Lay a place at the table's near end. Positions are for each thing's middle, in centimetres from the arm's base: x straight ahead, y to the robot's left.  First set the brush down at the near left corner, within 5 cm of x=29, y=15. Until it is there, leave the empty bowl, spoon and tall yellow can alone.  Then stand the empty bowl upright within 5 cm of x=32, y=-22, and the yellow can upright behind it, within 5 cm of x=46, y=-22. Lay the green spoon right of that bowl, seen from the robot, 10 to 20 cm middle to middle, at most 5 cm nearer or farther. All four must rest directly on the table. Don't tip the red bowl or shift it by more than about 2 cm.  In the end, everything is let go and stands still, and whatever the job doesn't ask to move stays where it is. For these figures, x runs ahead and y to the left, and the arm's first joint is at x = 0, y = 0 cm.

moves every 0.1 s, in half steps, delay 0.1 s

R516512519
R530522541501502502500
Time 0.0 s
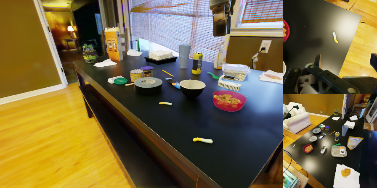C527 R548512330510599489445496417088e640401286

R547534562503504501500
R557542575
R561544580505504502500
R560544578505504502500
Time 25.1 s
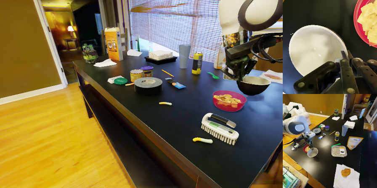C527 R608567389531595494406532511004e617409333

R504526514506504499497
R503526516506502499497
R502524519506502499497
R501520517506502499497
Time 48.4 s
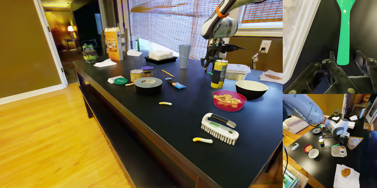C527 R615583480499600499400499507032e623460376

R503502501501500497468
R500480500499500498478
R499460498500500500479
R501432497500500500479
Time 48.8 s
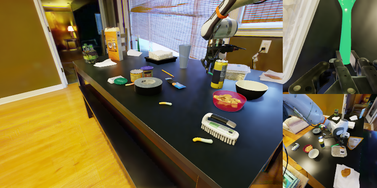C527 R615582481500600500400500507021e623459376

R503406492
R503418488
R503440474493500499490
R503466468493500499490
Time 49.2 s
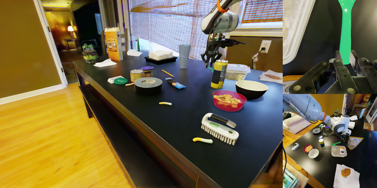C527 R615572485500600504400499507021e623456375

R504484465491498500490
R504490465491498500490
R503488468493498499490
R503486474493498499490
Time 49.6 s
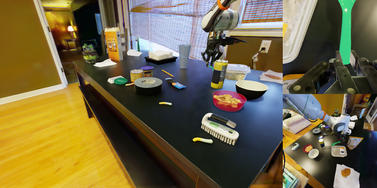C527 R615572483500600502400500508021e623454374

R502486481
R502488490
R503494496
hold
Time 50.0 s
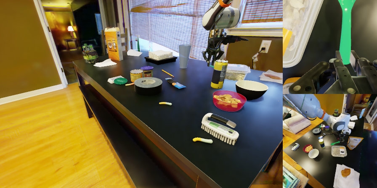C527 R615570480500600499400500508021e623452373

R501506502
R502506504
R501504506
R501504506
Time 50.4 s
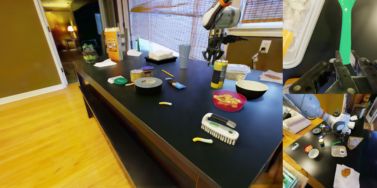C527 R616570479500600499400500507021e623451373

R501504506
R501504506
R501504506
R499504507
R500484491
R502464475502496499490
R505454449502492499490
R507444426503490501490
R512442408503490501490
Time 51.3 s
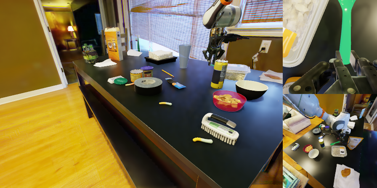C527 R616567477501600499400501504021e623447371

R515444396503490501490
R519446390503488501490
R522448386503488501490
R526452386503486501490
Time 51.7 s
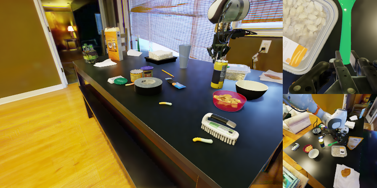C527 R618561465501600499400501498021e624434364

R530454389503486501490
R533456392504486503490
R537458395504486503490
R542464396504486503490
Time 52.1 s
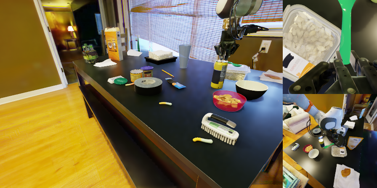C527 R623556451501600498400501491021e626424355

R544470400505484502490
R547478403505484502490
R549486407505486502490
R552498412505486502490
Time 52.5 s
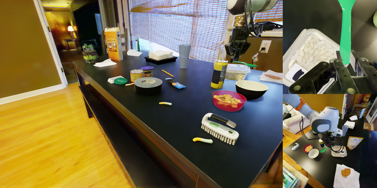C527 R630555438501600497401500483021e629417348

R552508418507486501490
R551526430507486501490
R546540439507486501490
R537554452507488501490
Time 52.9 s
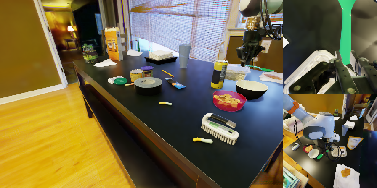C527 R638560427501600498403500476021e631414344

R531566463505488502490
R521574479505490502490
R514574491505492502490
R505566502505494502490
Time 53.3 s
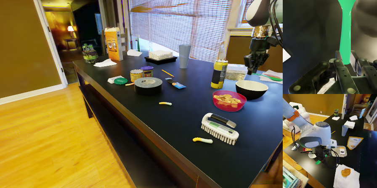C527 R643569421501600498405501469021e633416347

R500556509505496502490
R497546512506498504490
R497536517506500504490
R498528519506500504490
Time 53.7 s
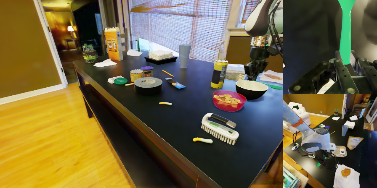C527 R643577419502600498406501467021e633420352

R499522521506500504490
R497520521506502504490
R497520521506502504490
R496520520506502504490
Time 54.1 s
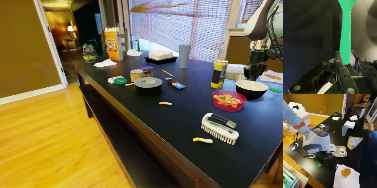C527 R643580419502600498406501466021e634422354

R496516520506502504490
R496510520506502504490
R496506520506504504490
R496504520504504505490
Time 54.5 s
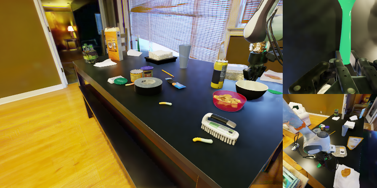C527 R643582419502600498406501466021e634424355

R495504518504504505490
R498504514504504503490
R498504510
R498504505
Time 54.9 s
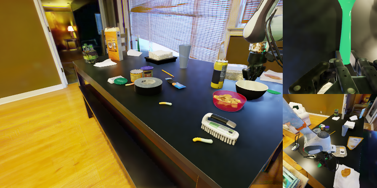C527 R643582421501600499406501467021e635424356

R496504506503502501515
R497502504503500501515
R498502501501500502515
R500500500501500502507
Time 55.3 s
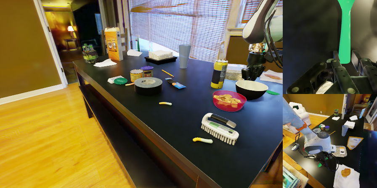C527 R643583422501600500406501467037e635425356

hold
hold
hold
hold
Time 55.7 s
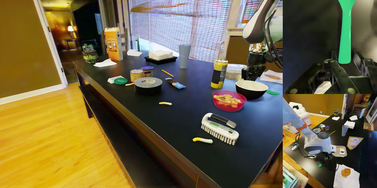C527 R643583422500600500405500467037e635425356

hold
R499478498
R499456498
R499428498
R500404496
R500386485
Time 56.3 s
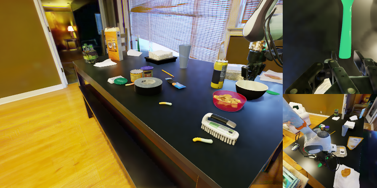C527 R643578424500600502406501467037e635422353

R499378478
R500376471495500498540
R501378469495500498540
R502412466495500498540
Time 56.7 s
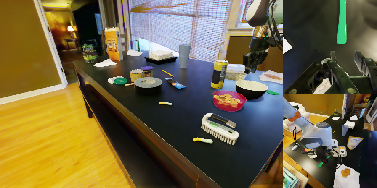C527 R643562426499600503406500467049e634415345

R504444465494500496539
R504472465494500496529
R504488470492500497520
R504492471494500496510
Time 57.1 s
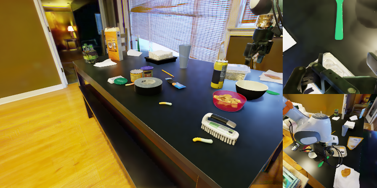C527 R642556425499600503406500467088e634411339

R504490476494500496500
R504488480
R503488488
R501490493
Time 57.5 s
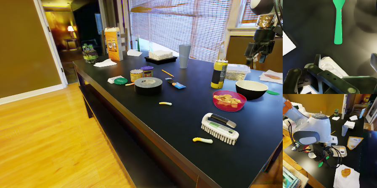C527 R643556422500600500406500466088e633410338

R501494497
R500500500
hold
R499504503
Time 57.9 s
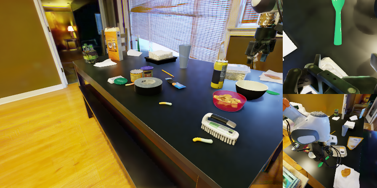C527 R643554421500600500406500467088e633410337

R499504503
R499504503
R499504503
R499504503
R499504503
R501504502
R501504502
R501504502
R501504502
R502504504
R500502504
R500500504
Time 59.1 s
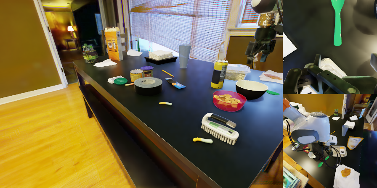C527 R643555421500600500406500467088e633410337

R501500506
R501500506
R501500506
R500500504
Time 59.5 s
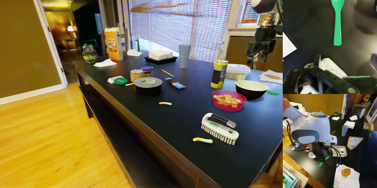C527 R643555421500600500406500467088e633410337

done
